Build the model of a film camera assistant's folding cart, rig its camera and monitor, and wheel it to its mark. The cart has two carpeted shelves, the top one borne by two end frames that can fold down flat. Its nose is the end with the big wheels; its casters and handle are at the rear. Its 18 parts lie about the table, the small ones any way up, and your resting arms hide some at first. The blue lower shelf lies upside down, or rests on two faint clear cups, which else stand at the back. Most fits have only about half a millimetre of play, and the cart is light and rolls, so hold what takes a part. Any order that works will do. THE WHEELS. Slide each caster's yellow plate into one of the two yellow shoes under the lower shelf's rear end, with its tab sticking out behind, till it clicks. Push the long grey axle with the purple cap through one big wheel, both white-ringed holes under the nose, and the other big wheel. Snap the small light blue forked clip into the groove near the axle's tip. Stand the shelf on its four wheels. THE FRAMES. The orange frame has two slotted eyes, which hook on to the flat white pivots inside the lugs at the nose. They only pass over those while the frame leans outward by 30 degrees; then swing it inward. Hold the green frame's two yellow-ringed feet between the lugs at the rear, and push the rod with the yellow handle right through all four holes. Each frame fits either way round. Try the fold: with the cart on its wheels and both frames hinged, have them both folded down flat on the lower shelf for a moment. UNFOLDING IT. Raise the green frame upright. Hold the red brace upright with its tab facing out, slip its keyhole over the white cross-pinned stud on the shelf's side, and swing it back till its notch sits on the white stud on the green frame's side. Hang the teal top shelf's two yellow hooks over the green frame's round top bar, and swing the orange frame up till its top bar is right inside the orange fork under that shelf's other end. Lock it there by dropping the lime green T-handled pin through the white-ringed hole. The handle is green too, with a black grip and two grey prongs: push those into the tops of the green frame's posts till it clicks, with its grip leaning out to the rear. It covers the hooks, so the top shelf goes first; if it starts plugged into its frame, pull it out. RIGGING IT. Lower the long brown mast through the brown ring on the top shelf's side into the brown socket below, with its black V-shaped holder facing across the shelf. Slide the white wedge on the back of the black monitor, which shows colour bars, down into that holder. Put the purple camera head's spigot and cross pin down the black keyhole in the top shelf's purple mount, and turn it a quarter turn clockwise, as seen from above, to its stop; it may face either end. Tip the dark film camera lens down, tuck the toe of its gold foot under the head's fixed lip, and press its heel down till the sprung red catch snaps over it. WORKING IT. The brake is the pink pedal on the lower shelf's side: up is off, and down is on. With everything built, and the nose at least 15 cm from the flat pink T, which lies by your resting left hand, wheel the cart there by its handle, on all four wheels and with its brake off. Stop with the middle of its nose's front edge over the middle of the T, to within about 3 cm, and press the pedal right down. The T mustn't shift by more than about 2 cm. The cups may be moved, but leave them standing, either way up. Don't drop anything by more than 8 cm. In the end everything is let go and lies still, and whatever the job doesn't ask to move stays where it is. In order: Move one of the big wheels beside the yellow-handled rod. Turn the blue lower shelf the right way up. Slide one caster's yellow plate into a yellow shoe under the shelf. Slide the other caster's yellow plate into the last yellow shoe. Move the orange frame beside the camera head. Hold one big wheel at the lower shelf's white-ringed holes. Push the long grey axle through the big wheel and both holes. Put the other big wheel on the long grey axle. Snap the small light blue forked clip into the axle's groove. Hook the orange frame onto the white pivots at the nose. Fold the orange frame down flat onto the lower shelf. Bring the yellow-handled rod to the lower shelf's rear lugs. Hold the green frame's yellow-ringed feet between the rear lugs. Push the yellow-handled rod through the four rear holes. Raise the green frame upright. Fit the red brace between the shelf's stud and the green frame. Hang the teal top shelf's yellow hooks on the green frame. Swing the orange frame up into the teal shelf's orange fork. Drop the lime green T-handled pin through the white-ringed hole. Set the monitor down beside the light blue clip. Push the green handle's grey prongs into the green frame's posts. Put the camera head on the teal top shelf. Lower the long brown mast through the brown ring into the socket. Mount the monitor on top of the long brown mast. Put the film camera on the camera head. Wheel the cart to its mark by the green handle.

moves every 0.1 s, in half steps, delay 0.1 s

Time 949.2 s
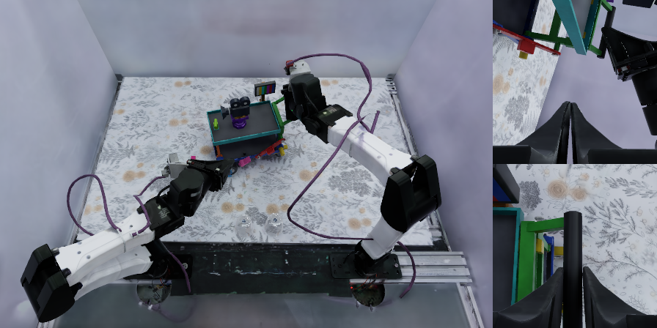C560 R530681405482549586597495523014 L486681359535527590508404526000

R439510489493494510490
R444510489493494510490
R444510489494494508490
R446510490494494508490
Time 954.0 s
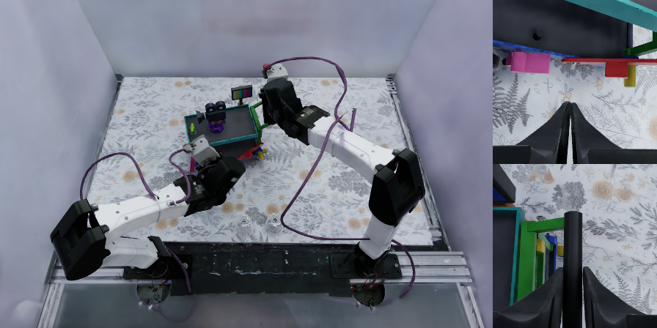C560 R515681402478549584597500526014 L485699365497549587587458527000

R503504499 L477500514506496557500
R501504498 L477492512506496546500
L479488513505496544500
L482488512506496542500
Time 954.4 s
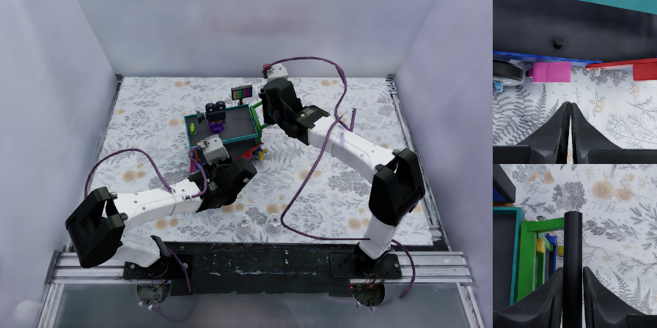C560 R515681402478549584597500526014 L484702366487548587594479526000

L484488511507496540500
L485488509506498537500
R503502499 L483486508505498533500
L488478508507496525500
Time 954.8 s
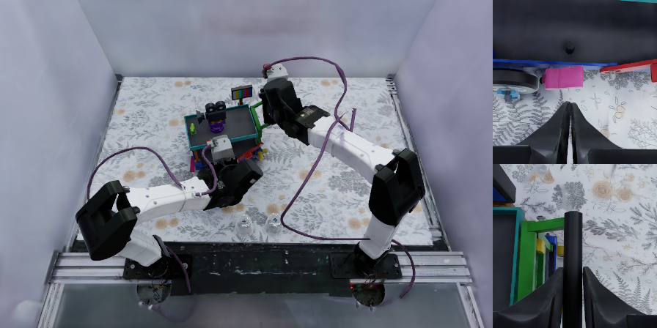C560 R515681402478549584597500526014 L483704367480546587597493525000

L491476507507496518500
L493476506508496512500
L491476505507496509500
L493478506507496509500
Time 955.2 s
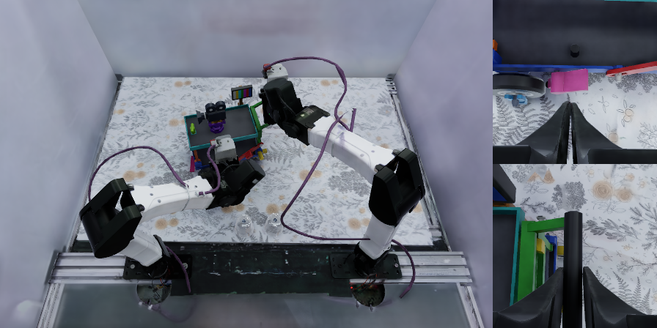C560 R515681402478549584597500526014 L483704367478544587597498525000

L494478504506496507500
L494480504506498507500
L495488502
L496496500
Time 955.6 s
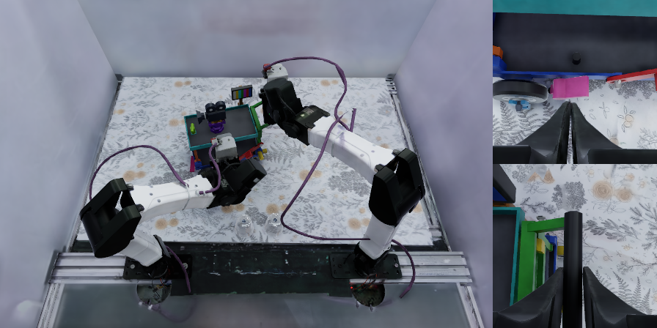C560 R515681402478549584597500526014 L483702368476541588596500526000

hold
hold
hold
hold
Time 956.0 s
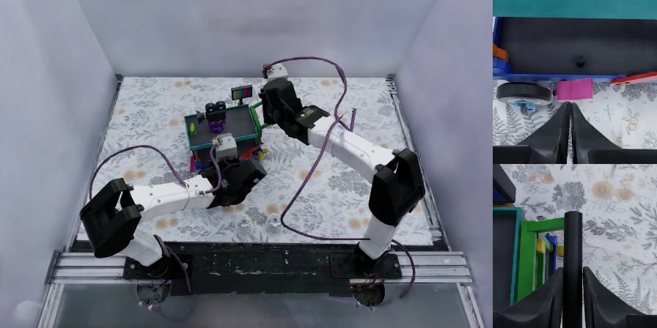C560 R515681402478549584597500526014 L482701368475541588596501527000

L499510508
L497518516
L497518516
L497528518
L491534520496502498500
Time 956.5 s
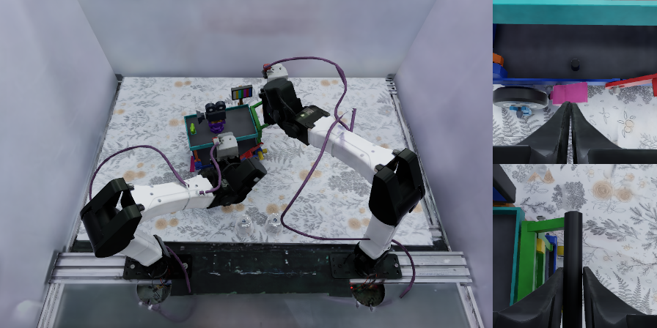C560 R515681402478549584597500526014 L483701369476539589597500526000

L489538519
L493536517495502496500
L498532514495504496500
L500532515495504496500
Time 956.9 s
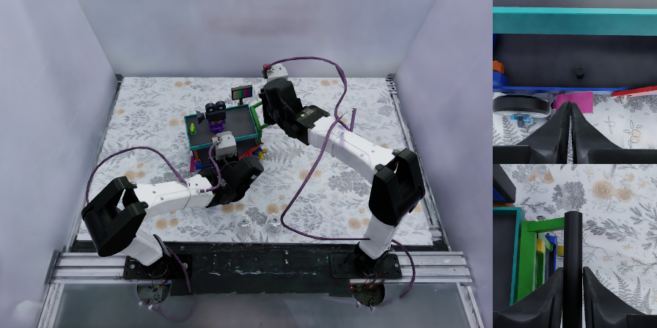C560 R515681402478549584597500526014 L482703372476539589597501526000

L497534516495504496500
L498534514495502496500
L498530510495502496500
L499524506495502496500
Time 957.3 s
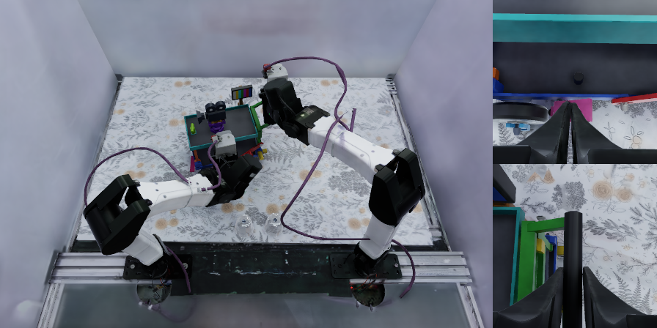C560 R515681402478549584597500526014 L481705373476539589597501526000

L498522504495504496500
L497522501495502496500
L497522501495502496500
L497522501495502496500
